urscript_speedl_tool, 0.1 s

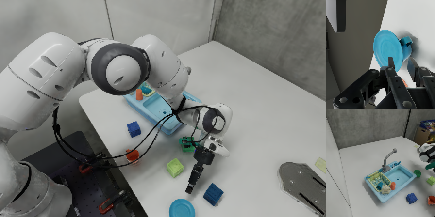R 101 744 251, -41 57 -71, 28 82 49, 27. Camera 828, 0 75 67, 100 0 0

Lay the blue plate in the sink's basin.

speedl(in_tool([0.002, 0.002, -0.003, 0.00, 0.00, 0.00]), a=5)
rq_move(173)
